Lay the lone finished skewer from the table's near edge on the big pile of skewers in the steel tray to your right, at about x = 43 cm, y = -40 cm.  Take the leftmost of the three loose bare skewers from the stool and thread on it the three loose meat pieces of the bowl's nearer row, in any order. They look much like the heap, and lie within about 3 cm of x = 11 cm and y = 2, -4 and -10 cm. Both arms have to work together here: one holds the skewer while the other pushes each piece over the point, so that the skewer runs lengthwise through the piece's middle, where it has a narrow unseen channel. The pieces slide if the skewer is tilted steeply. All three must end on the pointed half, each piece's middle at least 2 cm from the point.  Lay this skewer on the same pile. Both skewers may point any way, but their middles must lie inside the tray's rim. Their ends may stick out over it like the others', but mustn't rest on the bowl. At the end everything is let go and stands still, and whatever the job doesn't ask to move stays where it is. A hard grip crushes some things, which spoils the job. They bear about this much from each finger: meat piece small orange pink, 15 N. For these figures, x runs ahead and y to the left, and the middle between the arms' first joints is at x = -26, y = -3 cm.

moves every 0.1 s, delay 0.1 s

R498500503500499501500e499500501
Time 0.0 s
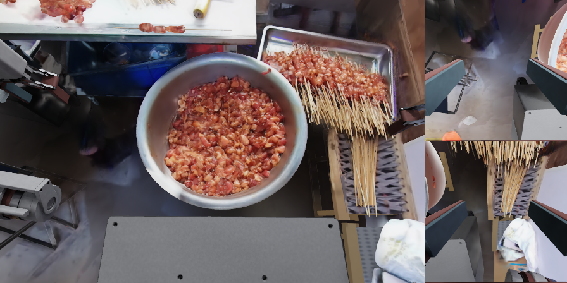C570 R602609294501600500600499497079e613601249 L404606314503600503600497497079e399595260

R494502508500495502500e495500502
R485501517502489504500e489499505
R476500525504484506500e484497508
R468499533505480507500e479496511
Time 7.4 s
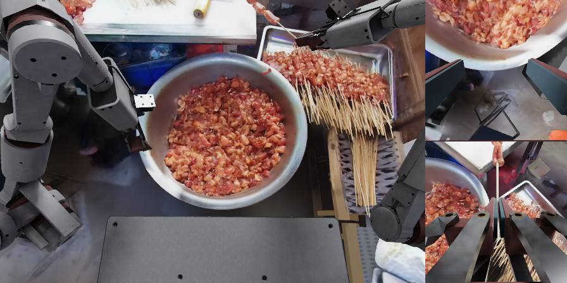C570 R555601348471577557584492554002e581605244 L464614295502600500517499402079e415597260

R549530481499518503500 L547509488500531500500
R546538481498513503500 L547510489501530501500
R544545481498513502500 L547512489501531501500
R539547483498513502500 L546512489500531501500
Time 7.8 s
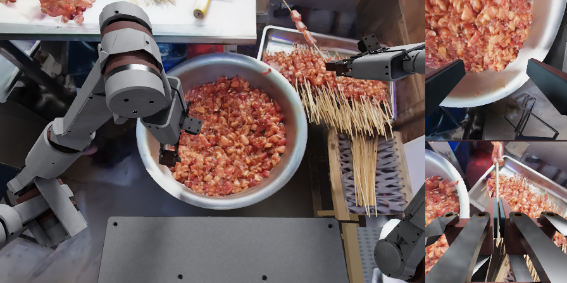C570 R575616341482577561595497532002e585613227 L484619290501600499469500405079e421593264

R534544484498511502500 L542511491500527501500
R530538486499509502500 L537511493500524501500
R519527489499506502500 L524508496500516500500
R512516494499504501500 L515504497501509500500e513501495
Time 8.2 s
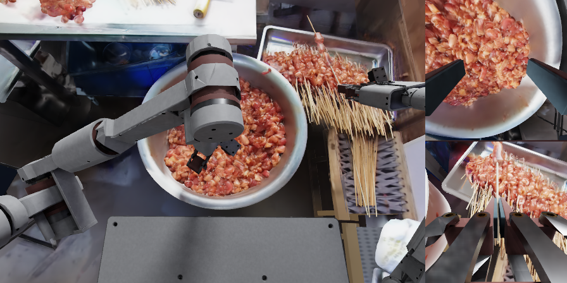C570 R588631335488578562598500518002e586617214 L500623286501600499438500421079e428589266

R505507497 L507502499501504500500e509504494
R501502499 L502501499
hold
hold
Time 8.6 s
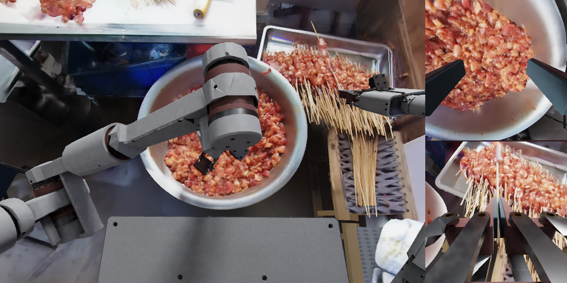C570 R589632335489578562599501517002e586618211 L502624286501600500435500424079e430589265

hold
R499510501
R499519502
R499531502
R498539503
R498532500
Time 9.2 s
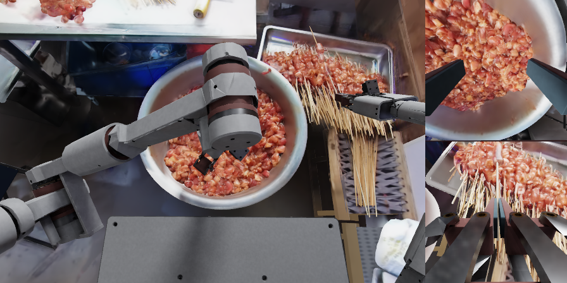C570 R590644337490577563599500516002e586618207 L502624286501600500435500424079e430589265

R499522499
R499515500
R499512500
R500506500
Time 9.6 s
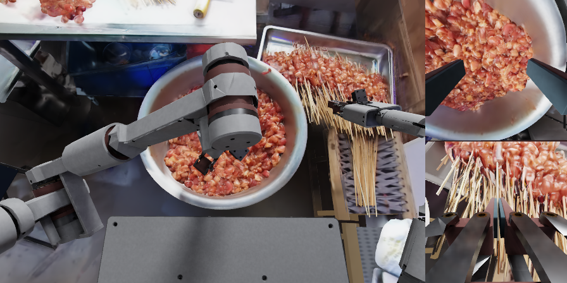C570 R590651337490578562599500516002e586619204 L502624286501600500435500424079e430589265

R500502499
hold
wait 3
R500500500500500500520 L502500500500500500495
R500500500500500500520 L503501500500500500495
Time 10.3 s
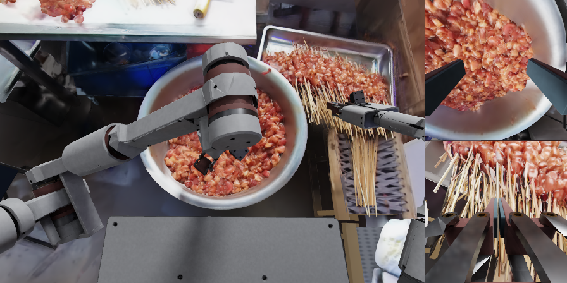C570 R589652337490578562599500516007e586619204 L502624286500600500435500424079e431589265

R500500500500500500515 L507502500500500500489
L511503501500500500489e513502494
R500491497 L515504501499501500489e516501493
R501481494 L518506500499500500489
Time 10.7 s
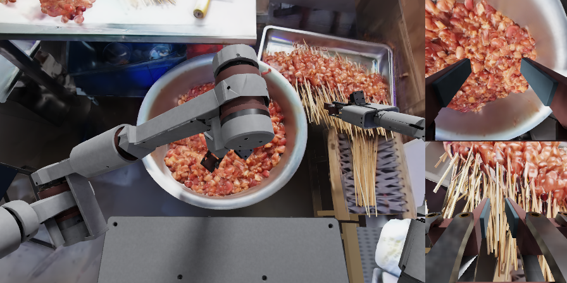C570 R589651336489578562599500517021e586619204 L506625286500600499435499424063e434589264

R505474485498500500500 L517505501500500500489
R509472476496501500500 L516505500500500500489
R517483463490503499500 L513506500500500500489
R522495452485504498500 L511507501500501500489
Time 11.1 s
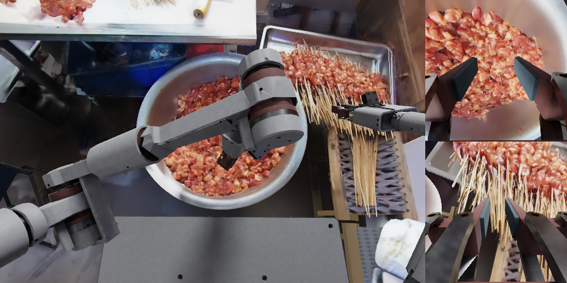C570 R592642324490584554599502515021e588619204 L513628287500600499435499424047e439588263

R525498446484504498500 L507511501500501500491
R527499443483504498500 L503513500500500500495e504507491
R526506443482504498500 L500515499e503510489
R526511443481505498500 L501518498
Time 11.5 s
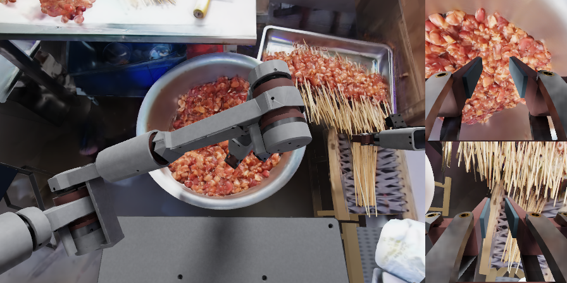C570 R603644299495595530600503509021e593619205 L515633287500600500434500425038e440589261

R522522447481505498500 L500516499
R519532452482504498500 L500514500
R514537463486503498500 L500511500
R510538474490503499500 L499509499e503507490
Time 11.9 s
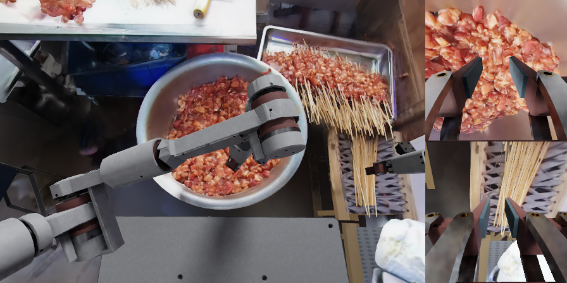C570 R611656280499600506600501503021e598619201 L516639287501600499435500424038e440592259

R505529485495502500500 L499506500e505507489
R501518495 L501504499
R500509498 L501501499
R500503499
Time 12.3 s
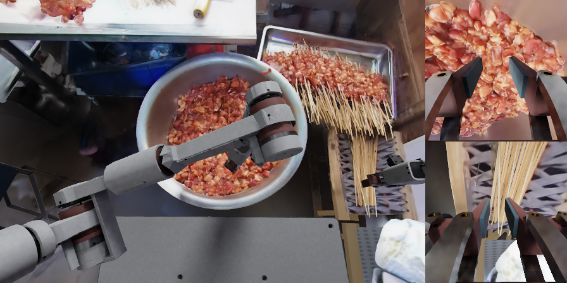C570 R613665276499600501600501501021e598619196 L515641287500600499435500424038e440594256

hold
hold
R501507500500500500495 L500504500
R501513501500500500495 L501507500
R501518500499500500490 L501511499
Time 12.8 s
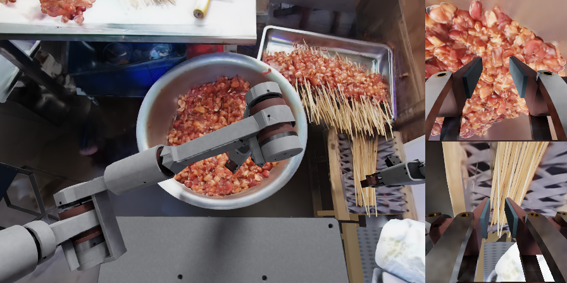C570 R613668276500600501600500501017e598619195 L515642287501600499435500424038e440594256

R501522501499500500493 L500515498
R500518500 L499515499e502508489
R500511499 L500514499e504508488
R500507499 L501510499
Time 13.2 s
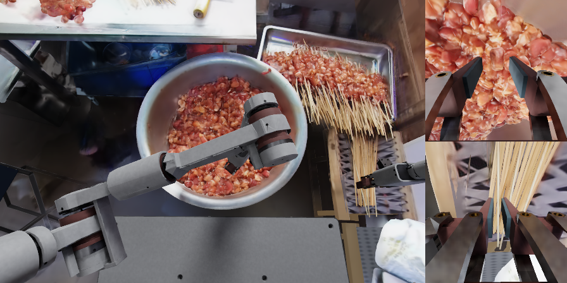C570 R613675277499600501600501501011e597620194 L515648287500600500435500424038e440596253

R499506500 L500506499
R500503500 L499503500
hold
R499502500
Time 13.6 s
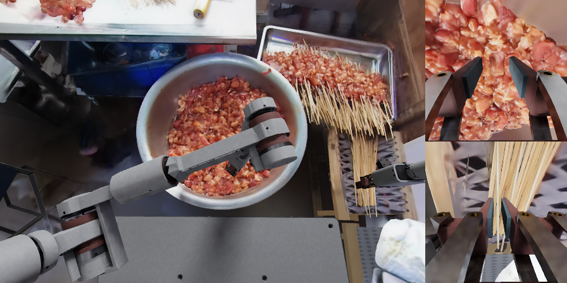C570 R614675277500600501600500500011e597620193 L516650287501600499434500425038e440597252

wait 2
R500502500
R500502500
R500502499
R500502500
R499502500
R499502500
hold
R500502500
R500502500500500500495 L500500500500500500495
R500502499500500500495 L500500500500500500495
R500502500500499500495 L500500500500500500490
R499504495499499500496 L500500500500500500490
R499501497 L500500500500500500490
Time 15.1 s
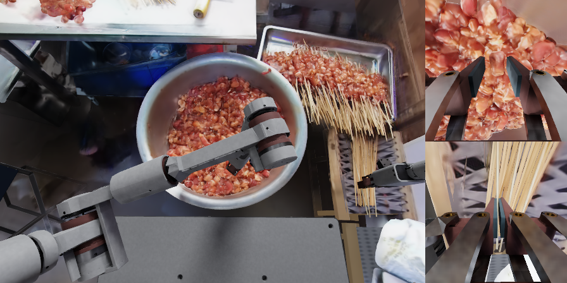C570 R614675277500600501600500500002e597620193 L516650287501600499434500425026e440597252

R499502494 L501500500500500500490
L500500500500500500490
R499500499500500500505 L500500500500500500490
L500500500500500500495
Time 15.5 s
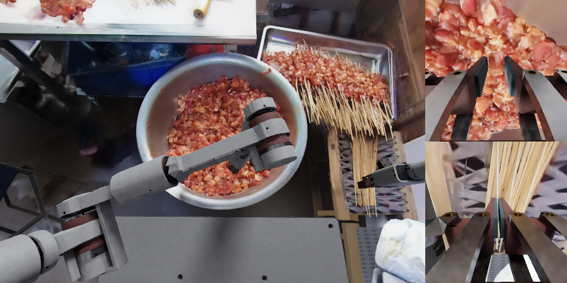C570 R614675277500600501600500501002e597620193 L516650287501600499434500424023e440597252

L500500500500500500495
R500493498498500500500 L500497500500500500495
R500486495495500500500 L499493500500500500505
R502483486494500499500 L497486503
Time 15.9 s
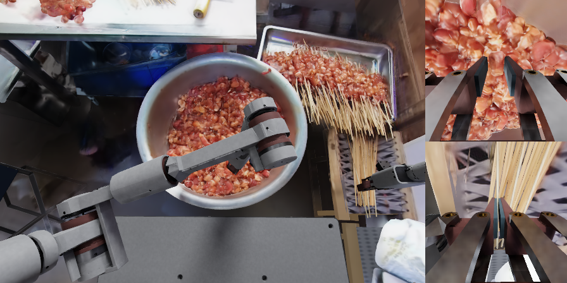C570 R612673274499600496600501501002e598620194 L515649287500600499434500425023e440597253

R503481478494499498500 L495480505
R494477474494493495500 L489480510500497500500
R485474472493487492500 L483481513500494500500
R477476480496481489500 L477484516501493500500
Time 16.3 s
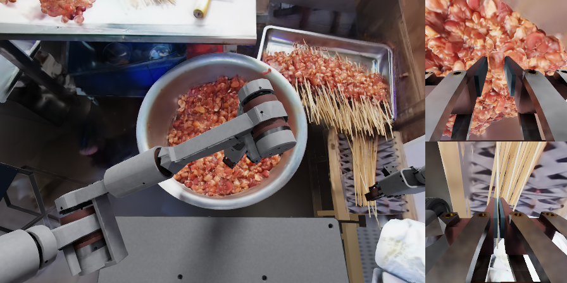C570 R610663263507599486599495511002e600620195 L511640290500600499438499422023e439596255

R473480490499476489500 L474488518501492500500
R473477494499475489500 L471490520500491500500
R477475497500476490500 L472490520500491500500
R487461501500486495500 L471489520500491500500
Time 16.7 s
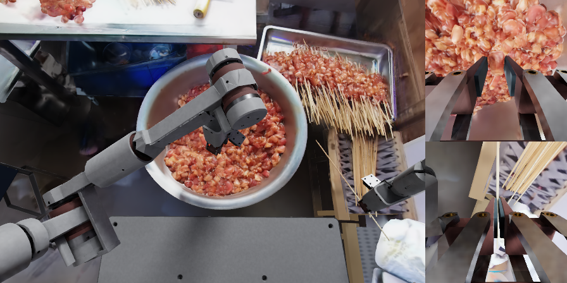C570 R598654259528596490586480546002e601620198 L499636298500600500448500415023e433595258

R496448504500495499500 L471489520500491499500
R501447513502497500500 L471490520500491500500e477494514
R503449519502498501500 L471490520500491500500e476492516
R503462538504496506500 L471489521501491500500
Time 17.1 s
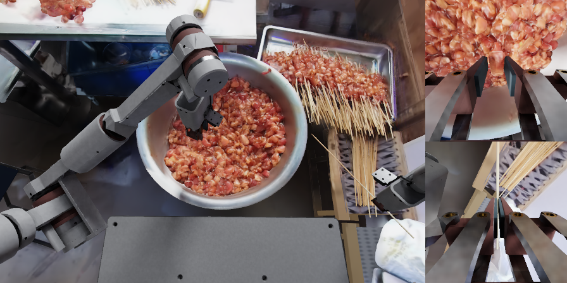C570 R598632261529595491583480551002e603617215 L486631307501600499460500408023e425594262

R504475554506495511500 L471489520500491500500
R494482558504492512500 L476490522500491500500
R483487558503488511500 L480491525500491500500e484487515
R467494550501482508500 L489493527500492500500e489483518
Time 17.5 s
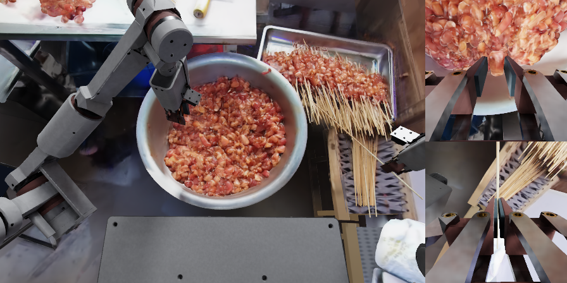C570 R596623285513599501578489561002e602611233 L476627316501600499472499404023e420590267

R455499542499477505500 L495494530501492500500
R450501539498476504500 L500496527500492500500
R449503536498476503500 L504497524500493500500
R447503537498476503500 L511497517500496500500
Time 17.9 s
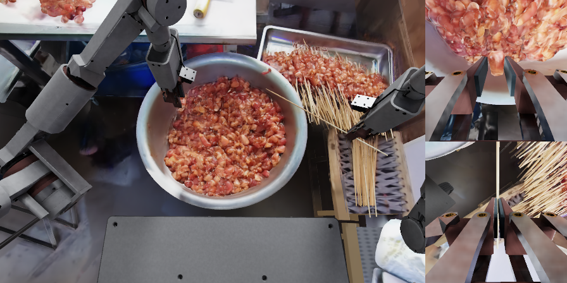C570 R575624303506600502552495585002e594605245 L475626328501600499483499401023e419583272

R448502536498476504500 L517498508e506485511
R453502532499478504500 L518499503e503486510
R461502527499482502500 L514499500
R473501519499488501500 L511499499
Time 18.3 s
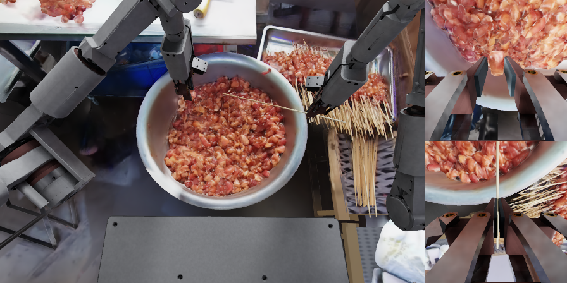C570 R555625317501600501521499598002e586599254 L482625330501600499485499401023e422579276

R484501511499493501500 L507499499
R492500505500496501500 L503500500e496495504
R498499501 Le495496504
hold
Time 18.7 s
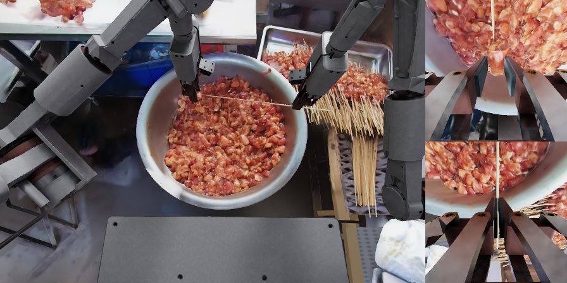C570 R551625320500600500515500599002e583596257 L485625329501600499484499401023e423577276

hold
hold
L505499499500499500508
L510498500
L514499499
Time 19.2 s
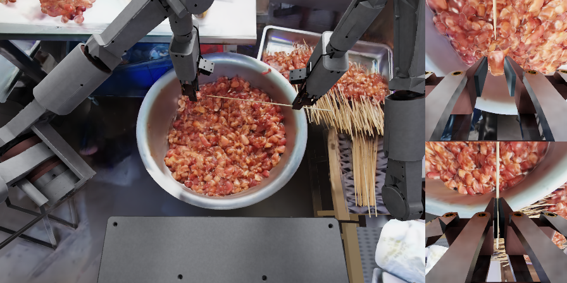C570 R551625320500600500515500599002e583596257 L486625329501600499485499401023e424576277

L515500498e505490506
L523500496e510487506
L529499496
L532500496
